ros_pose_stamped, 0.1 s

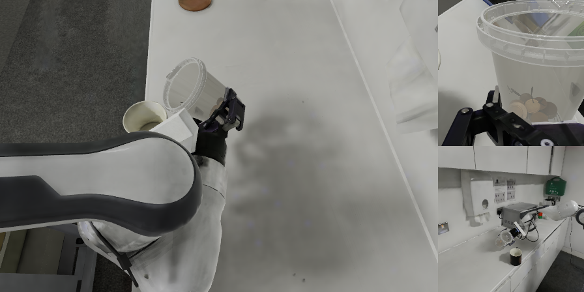R 755 283 124, 18 96 -22, 75 1 66, 81. Camera 745 -30 546, 3 45 -89, 100 -7 0
pose: {position: {x: 0.7555, y: 0.2827, z: 0.1243}, orientation: {x: -0.378, y: -0.683, z: -0.594, w: 0.195}}
gripper: {position: 0.0805}

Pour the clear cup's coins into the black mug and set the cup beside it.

pose: {position: {x: 0.7638, y: 0.2820, z: 0.1338}, orientation: {x: -0.363, y: -0.686, z: -0.607, w: 0.172}}
gripper: {position: 0.0400}
